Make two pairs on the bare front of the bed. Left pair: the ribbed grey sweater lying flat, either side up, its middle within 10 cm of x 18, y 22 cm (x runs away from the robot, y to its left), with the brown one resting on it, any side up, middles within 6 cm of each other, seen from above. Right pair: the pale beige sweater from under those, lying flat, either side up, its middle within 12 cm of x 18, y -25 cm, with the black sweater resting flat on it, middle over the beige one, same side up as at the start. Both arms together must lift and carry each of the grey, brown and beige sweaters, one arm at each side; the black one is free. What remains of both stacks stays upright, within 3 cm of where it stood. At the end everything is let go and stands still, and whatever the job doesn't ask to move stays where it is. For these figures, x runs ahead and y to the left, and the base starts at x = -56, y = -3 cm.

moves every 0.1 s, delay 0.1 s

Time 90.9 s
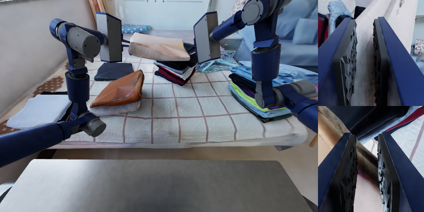C550 R542563389481561577524579443011e601568311 L464556394529538588513408536009e428593304 E500548

R495498499 L506500498 B498482500
R494498499 L505500499 B498482500
R494498499 L506500499 B498481500
R495498499 L506500498 B498481500
R495497499 L505500498 B498481500
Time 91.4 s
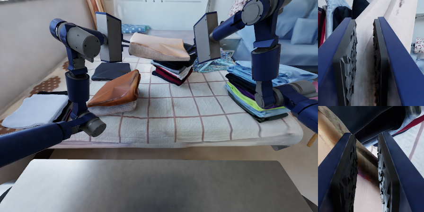C550 R543559393481561577524579443011e602564315 L465552398529538588513408536009e429589309 E500548

R494498499 L506500498 B498481500
R494498499 L506500499 B498481500
R494498499 L506500499 B498481500
R494498499 L506499498 B498481500
R495497499 L506500498 B497482500
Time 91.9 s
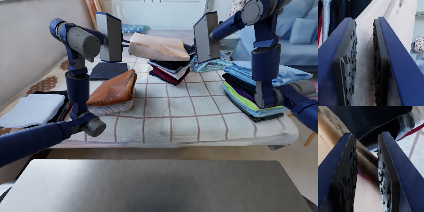C550 R543557389481561577524579443011e602563311 L466551394529538588513408536009e429587305 E500548

R494498499 L506500498 B497482500
R494498499 L506500499 B498482500
R495498499 L506500499 B498481500
R494498499 L506500498 B498481500
R494498499 L506500498 B498481500
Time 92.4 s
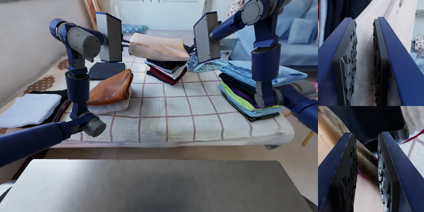C550 R546559393481561577524579443011e605564315 L468552398529538588513408536009e432589309 E500548

R495497499 L506500498 B498481500
R494497499 L505500499 B498481500
R494498499 L506500499 B498481500
R495498499 L506499498 B498482500
R494498499 L506499498 B498482500
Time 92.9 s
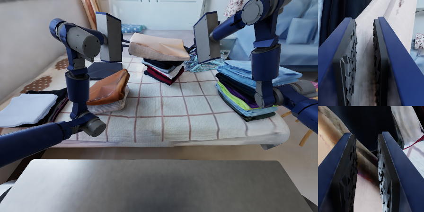C550 R541556393480561577524579443011e601561316 L464549398528538588513408536009e428586308 E500548

R494498499 L506500498 B498482500
R495498499 L506500498 B498481500
R494498499 L506500499 B498481500
R494498499 L506500499 B498481500
R495498499 L506500498 B498481500
